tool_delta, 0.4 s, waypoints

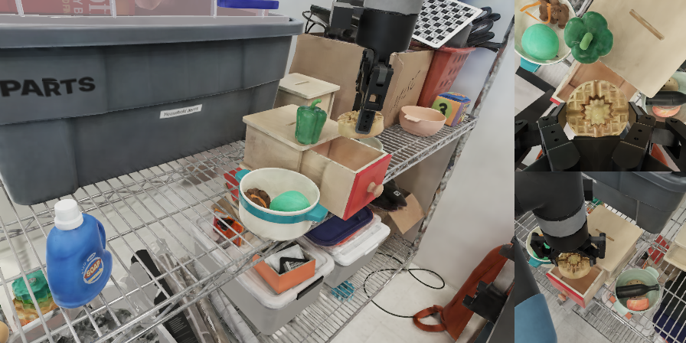R 185 183 507, 0 100 1, 17 -1 99, 67. Camera 346, 5 51 86, 100 -9 0

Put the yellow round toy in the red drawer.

R502499533501500500460
